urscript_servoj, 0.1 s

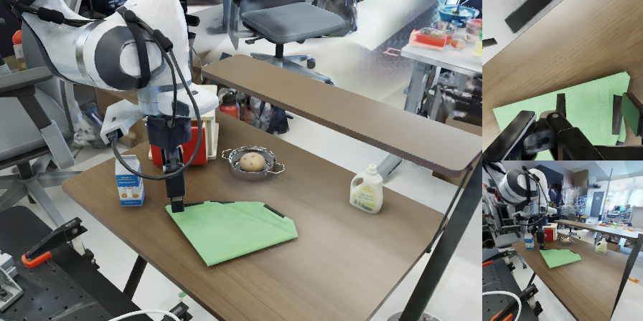R joints 42 33 -30 -126 14 147 37, 503 69 49, -12 -16 -98, 54 81 -20, 55. Camera 132 -454 568, 59 58 -57, 70 -72 0
servoj([0.7326, 0.5819, -0.5187, -2.2049, 0.2374, 2.5629, 0.6463])
rq_move(96)

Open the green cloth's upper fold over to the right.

servoj([0.7269, 0.5961, -0.5098, -2.1969, 0.2586, 2.5777, 0.6567])
rq_move(95)
